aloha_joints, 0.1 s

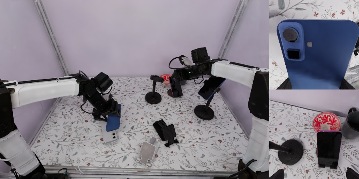R joints 15 110 91 -25 -9 -1, 509 -238 192, 65 32 -69, 36 -93 -9, 93. L joints -39 97 74 -51 16 -44, 253 130 131, 4 -39 -92, 3 -92 39, 72. Camera -174 4 668, 76 3 -64, 2 -100 -2
[-0.684, 1.690, 1.290, -0.886, 0.280, -0.776, 0.76, 0.261, 1.924, 1.590, -0.441, -0.156, -0.011, 0.99]

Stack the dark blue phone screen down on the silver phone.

[-0.734, 1.874, 1.357, -1.046, 0.021, -1.045, 0.59, 0.256, 2.055, 1.560, -0.251, 0.004, 0.015, 0.99]
